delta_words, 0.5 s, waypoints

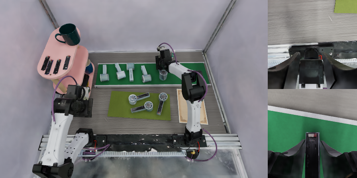R 181 901 716, -12 68 73, 99 -1 17, 29. L -282 780 283, 2 94 34, 100 0 -5, 46. Camera 966, -2 87 49, 100 2 0

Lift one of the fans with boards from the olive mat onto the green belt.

R left 4 down 2 away 10 tipaway 3 ccw 1 tipleft 1 close 14 L up 1 tipaway 0 open 1
